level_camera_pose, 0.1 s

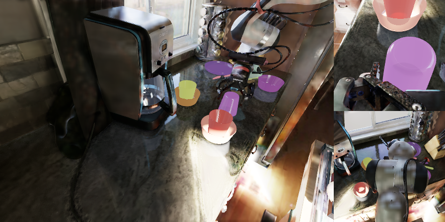R 265 395 584, -40 59 -70, -86 3 51, 88. Camera 442, 1 61 79, 100 -2 0
R566599396460559430414503551088

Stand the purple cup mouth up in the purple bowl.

R566600395459560431414500552088
